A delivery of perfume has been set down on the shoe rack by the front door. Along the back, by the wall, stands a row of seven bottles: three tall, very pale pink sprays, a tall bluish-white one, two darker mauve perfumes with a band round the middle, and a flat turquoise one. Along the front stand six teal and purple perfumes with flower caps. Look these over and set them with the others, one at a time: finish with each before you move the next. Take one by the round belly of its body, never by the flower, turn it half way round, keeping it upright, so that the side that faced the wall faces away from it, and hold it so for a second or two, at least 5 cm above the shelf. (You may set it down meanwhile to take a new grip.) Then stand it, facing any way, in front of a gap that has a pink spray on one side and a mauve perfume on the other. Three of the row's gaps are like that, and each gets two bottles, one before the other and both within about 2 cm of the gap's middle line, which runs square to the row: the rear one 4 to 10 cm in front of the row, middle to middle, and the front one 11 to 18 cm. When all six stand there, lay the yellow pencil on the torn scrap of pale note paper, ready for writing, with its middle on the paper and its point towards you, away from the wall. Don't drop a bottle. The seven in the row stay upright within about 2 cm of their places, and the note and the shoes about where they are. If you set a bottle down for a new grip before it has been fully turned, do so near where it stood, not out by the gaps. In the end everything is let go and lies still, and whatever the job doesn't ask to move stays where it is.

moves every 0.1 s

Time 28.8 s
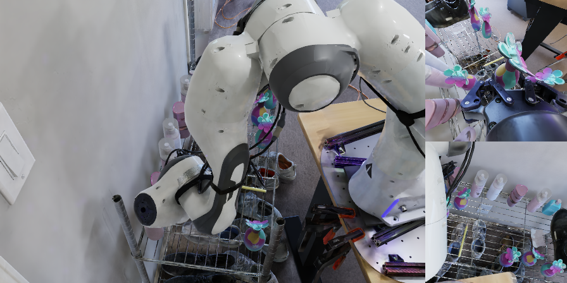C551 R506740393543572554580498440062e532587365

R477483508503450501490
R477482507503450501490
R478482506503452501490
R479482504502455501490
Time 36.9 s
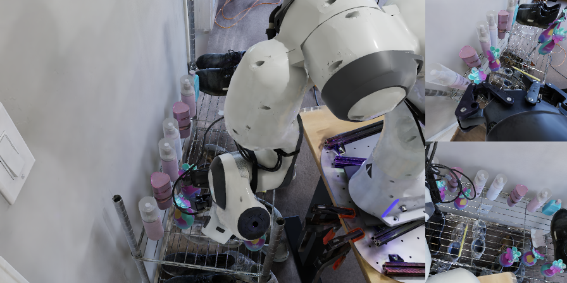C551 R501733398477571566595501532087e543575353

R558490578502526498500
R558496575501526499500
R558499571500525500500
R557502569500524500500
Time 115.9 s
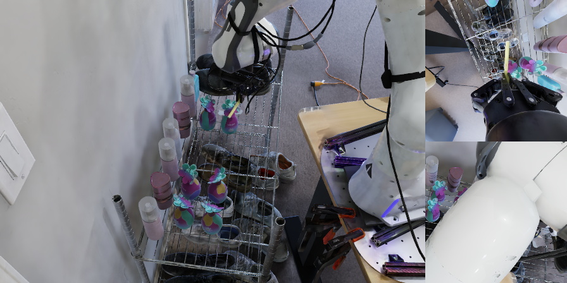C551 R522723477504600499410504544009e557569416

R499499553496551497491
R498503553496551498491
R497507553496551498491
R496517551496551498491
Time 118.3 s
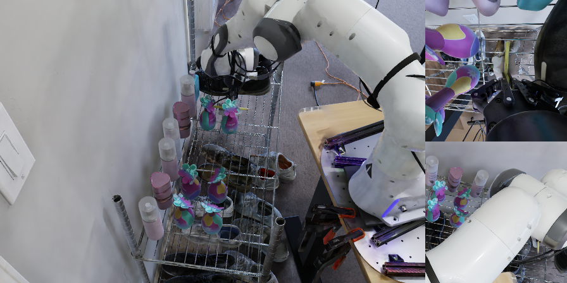C551 R518766510500599490513510599009e546620435

R500497502499502502491
R499497501
R499497499
R499497498
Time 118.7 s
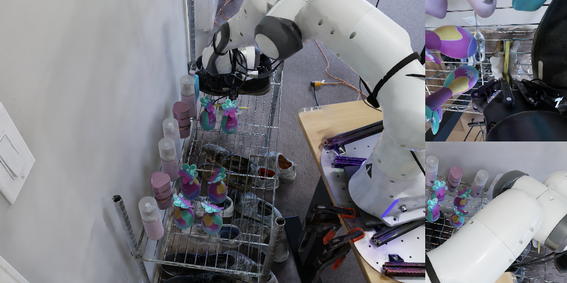C551 R518766511499599489515511598009e547620436

R499498497
R499498497
R500497498
R501497498
R501497498
R501498498
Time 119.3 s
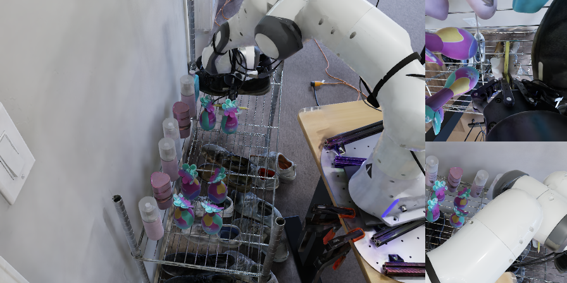C551 R518765511498599489515511598009e547620436

R501498498
R502499497
R502499498
R502499498
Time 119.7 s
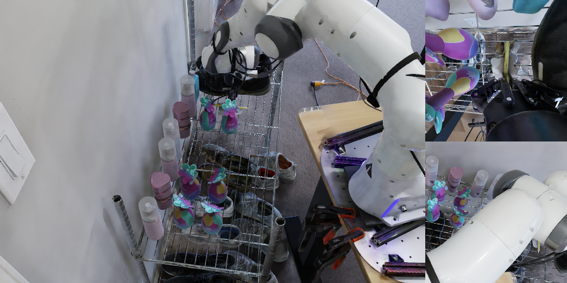C551 R518765510498599489515511598009e547619436

R502499498
R502499499
hold
hold
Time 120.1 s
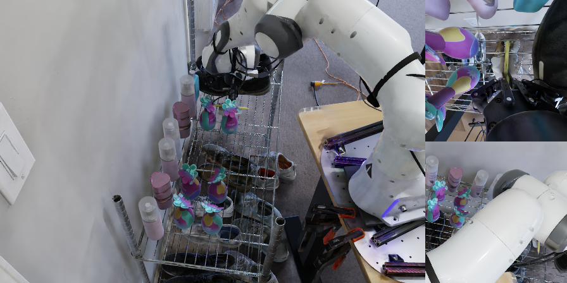C551 R518765510498599489515512598009e547619436

hold
hold
hold
R500500500500500500520
R500500500500500500520
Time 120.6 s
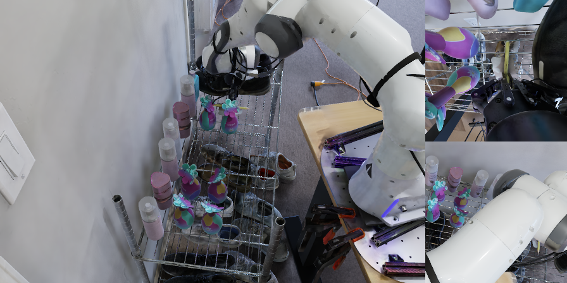C551 R518765510498599489515512598013e547619436

R500500500500500500520
R500499500500500500512
R500491500
R500482500
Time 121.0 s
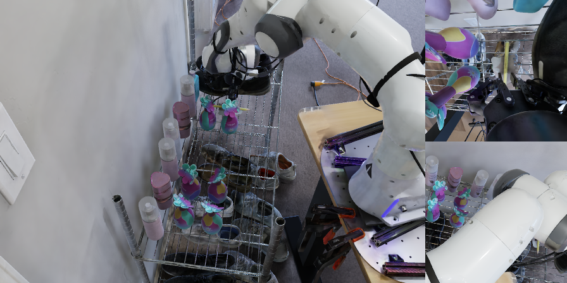C551 R518764510498599489515512598029e547618436

R500462500
R501445499
R501426498
R502413496
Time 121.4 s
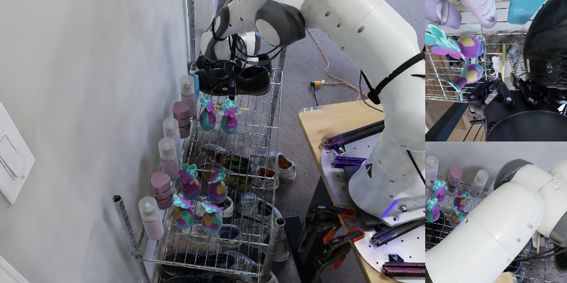C551 R517753512498599489516511598029e547609434

R503411494
R505414492
R507428492
R508441493
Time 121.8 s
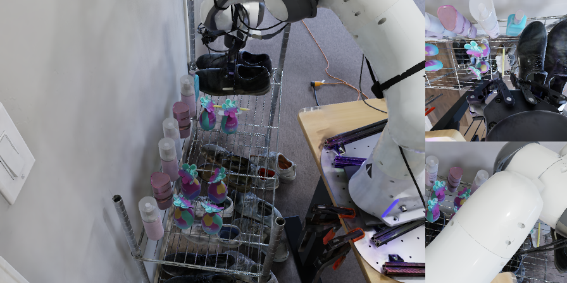C551 R516724511495599488515512598029e549590427

R509460495500499497500
R508473497501499496500
R507486499501500496500
R506494501501500496500
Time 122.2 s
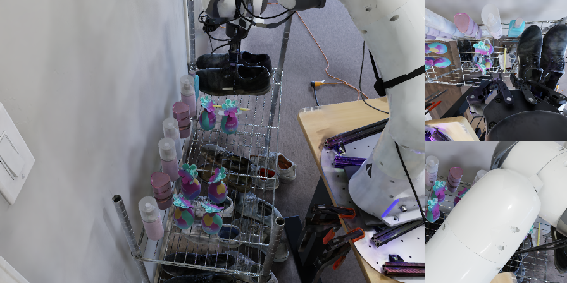C551 R517715509495599487514513598029e551583424

R505498503502500496500
R505499504502500496500
R504499505502500496500
R503498506502501497500
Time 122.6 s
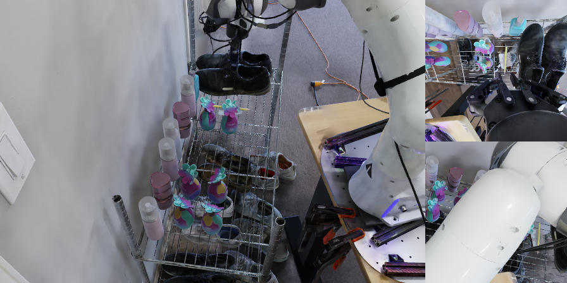C551 R518715509497599487514513598029e551582424

R502498506502501497500
R500498505
R499499505
R498500504
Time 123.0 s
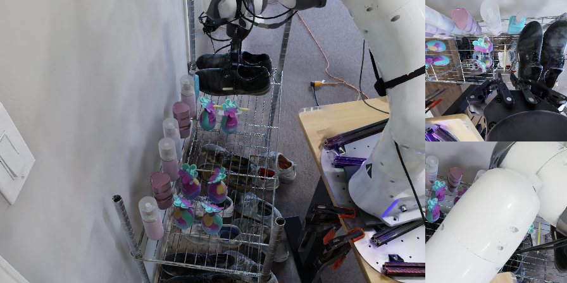C551 R519715509499599488515512598029e551582424

R498501504
R499501504
R499502503
R500502502
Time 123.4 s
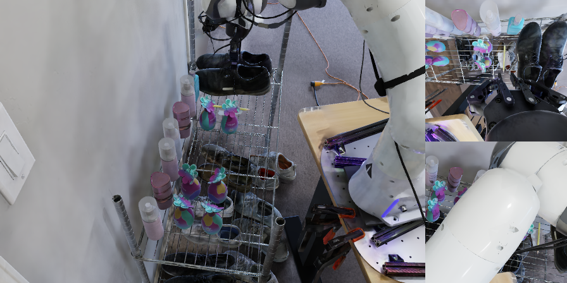C551 R518714510499599488515512598029e551582424

R500503502
R500503501
R500503501
R500503501
R500503501
R500502501
R499502501
hold
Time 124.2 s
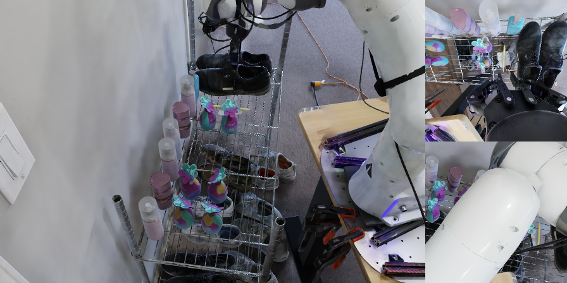C551 R518715510499599489515511598029e551582424

hold
hold
hold
hold
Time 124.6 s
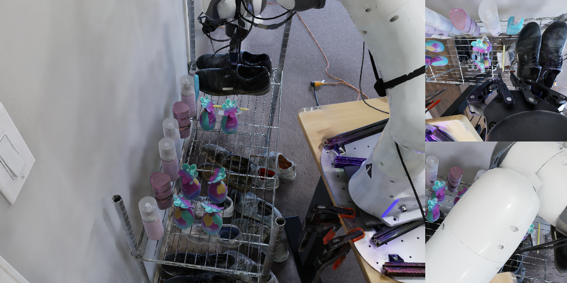C551 R518715510499599489515511598029e551583424

hold
hold
hold
hold
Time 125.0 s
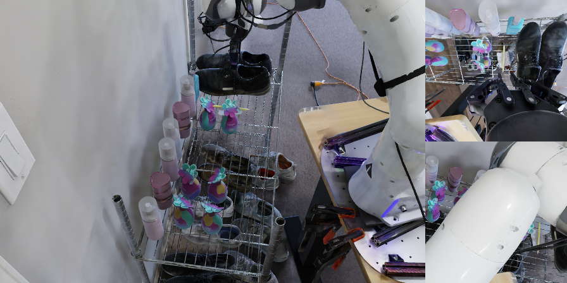C551 R518715510499599489515511598029e551583424

hold
hold
hold
hold
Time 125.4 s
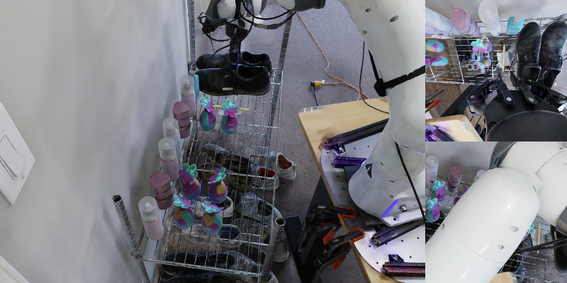C551 R518715510499599489515511598029e551583424

hold
hold
hold
hold
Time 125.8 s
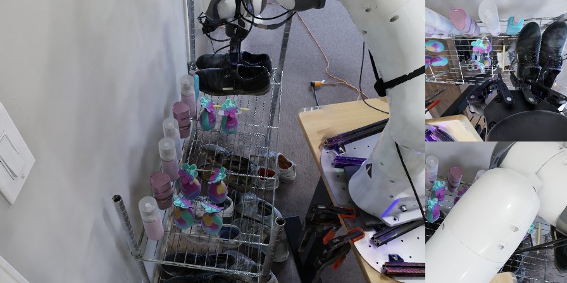C551 R518715510499599489515511598029e551583424

done
